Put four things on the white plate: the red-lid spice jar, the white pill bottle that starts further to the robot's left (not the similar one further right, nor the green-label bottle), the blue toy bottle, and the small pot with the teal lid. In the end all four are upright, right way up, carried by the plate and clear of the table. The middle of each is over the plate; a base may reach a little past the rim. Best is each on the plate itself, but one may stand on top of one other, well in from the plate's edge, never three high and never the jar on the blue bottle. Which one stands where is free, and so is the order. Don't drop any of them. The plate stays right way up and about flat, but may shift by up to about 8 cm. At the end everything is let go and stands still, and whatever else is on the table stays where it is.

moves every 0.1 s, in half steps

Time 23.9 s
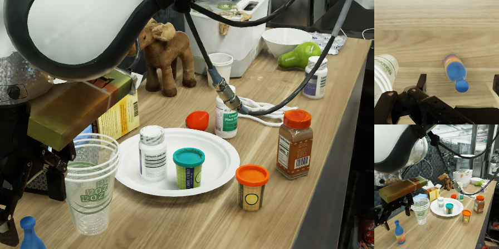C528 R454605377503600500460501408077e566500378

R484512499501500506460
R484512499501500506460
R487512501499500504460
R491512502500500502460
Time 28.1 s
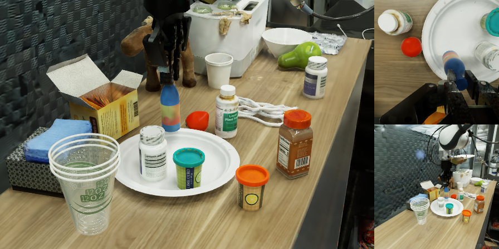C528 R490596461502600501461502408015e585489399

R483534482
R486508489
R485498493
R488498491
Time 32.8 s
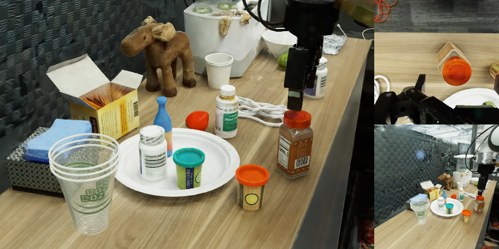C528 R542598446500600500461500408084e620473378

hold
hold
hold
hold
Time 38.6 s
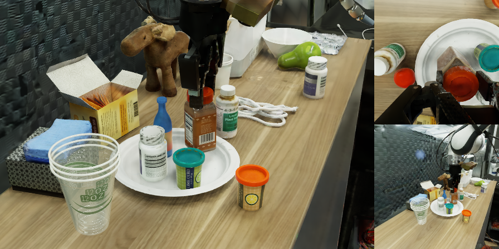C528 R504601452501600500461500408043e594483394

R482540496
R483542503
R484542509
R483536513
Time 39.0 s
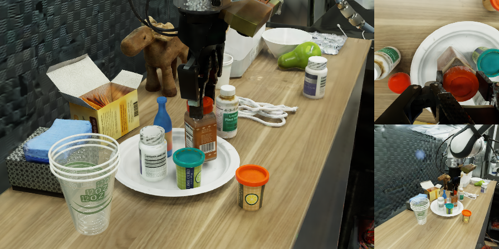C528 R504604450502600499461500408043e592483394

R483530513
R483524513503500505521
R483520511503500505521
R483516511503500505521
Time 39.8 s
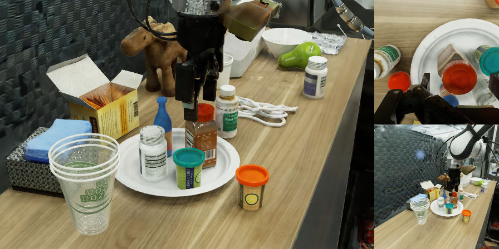C528 R503605451501600500461500408078e592484394

R488404508502500502510
R493392503
R498396498
R501430496
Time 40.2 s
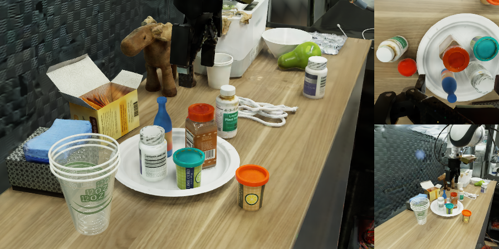C528 R502590453499600501461501408084e596481391

R501466494
R499492496
R497504495
R497506497
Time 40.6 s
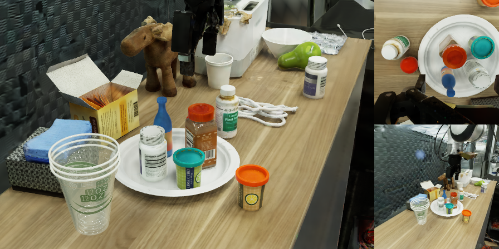C528 R502587452499600501461501408084e598480390

R497506497
R495504497
R494504499
R492502500
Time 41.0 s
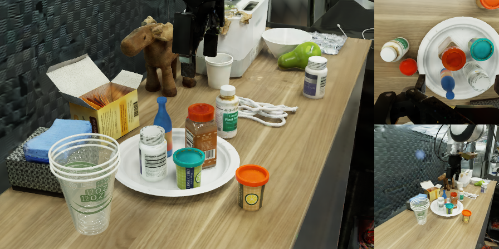C528 R502588452500600501461501408084e597480390

R492502500
R494500501
R496500499
hold
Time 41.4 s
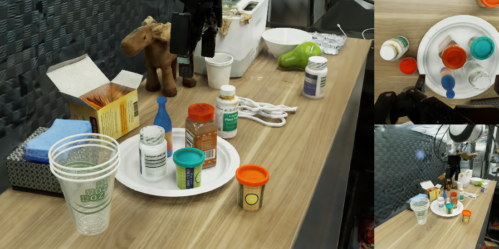C528 R502588452500600501461501408084e597481391

hold
hold
hold
hold
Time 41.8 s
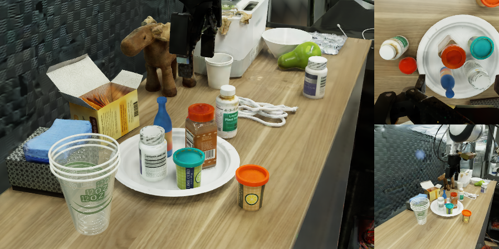C528 R501588452500600501461501408084e597481391

hold
hold
hold
hold
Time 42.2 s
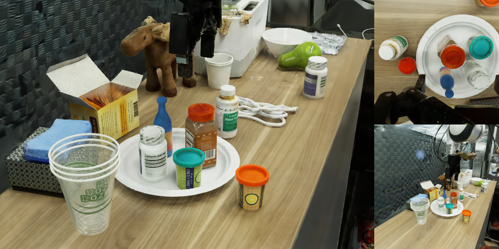C528 R501588452500600500461500408084e597481391

hold
hold
hold
hold
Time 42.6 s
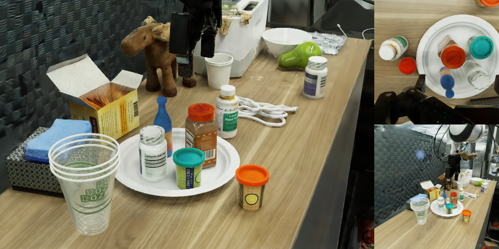C528 R501588452500600500461500408084e597481391

done
